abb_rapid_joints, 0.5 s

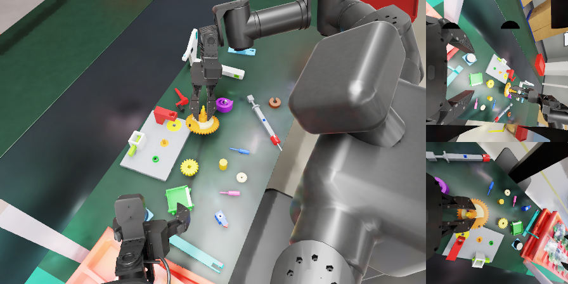R joints -54 -61 65 -102 -7 0 78, 405 -175 103, -15 39 -91, 83 55 10, 27. L joints -75 100 -85 -145 73 33 -10, 338 176 191, 41 -57 -71, -82 -57 0, 108. Camera 101 321 886, 25 -46 -85, -88 -47 0
T_ROB_R: MoveAbsJ [-53.7,-61.5,65.1,-101.8,-7.2,-0.1,78.1], vmax, fine, tool0;
T_ROB_R: g_MoveTo 26.9;
T_ROB_L: MoveAbsJ [-74.8,100.1,-85.4,-145.1,72.7,33.3,-9.7], vmax, fine, tool0;
T_ROB_L: g_MoveTo 107.8;

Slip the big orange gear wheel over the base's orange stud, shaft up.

T_ROB_R: MoveAbsJ [-50.9,-61.4,61.5,-107.1,-19.0,18.8,68.0], vmax, fine, tool0;
T_ROB_R: g_MoveTo 0.0;
